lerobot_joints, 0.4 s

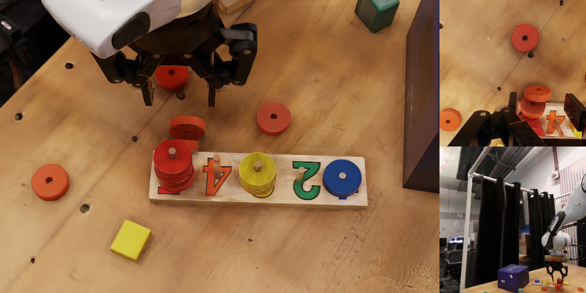R joints 20 10 -29 -129 6 137 37, 528 -79 69, -1 1 -100, 76 65 0, 52. Camera 768 -289 581, -30 34 -89, 75 67 0
{"j1.pos": 20.4, "j2.pos": 10.1, "j3.pos": -29.1, "j4.pos": -129.3, "j5.pos": 5.9, "j6.pos": 137.4, "j7.pos": 36.7, "grip.pos": 63}

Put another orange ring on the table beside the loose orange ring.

{"j1.pos": 19.5, "j2.pos": 13.0, "j3.pos": -28.2, "j4.pos": -129.2, "j5.pos": 8.1, "j6.pos": 140.9, "j7.pos": 33.7, "grip.pos": 63}
